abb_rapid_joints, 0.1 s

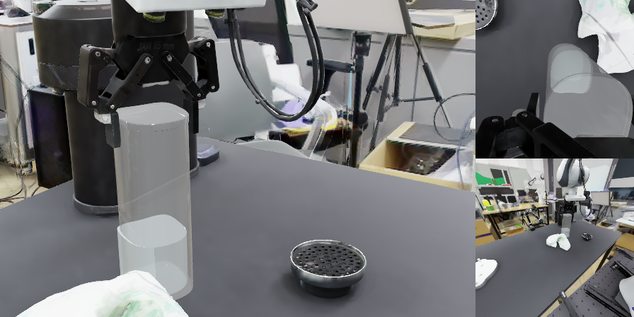R joints -2 12 -8 -124 4 137 5, 552 -101 185, 1 0 -100, 32 95 0, 83. Camera 111 330 381, 57 -75 -34, -80 -60 0
MoveAbsJ [-2.5,12.2,-8.4,-124.1,4.0,137.0,4.8], vmax, fine, tool0;
g_MoveTo 83.5;

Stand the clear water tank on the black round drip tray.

MoveAbsJ [-2.5,12.3,-8.4,-124.0,4.0,136.9,4.9], vmax, fine, tool0;
g_MoveTo 80.0;
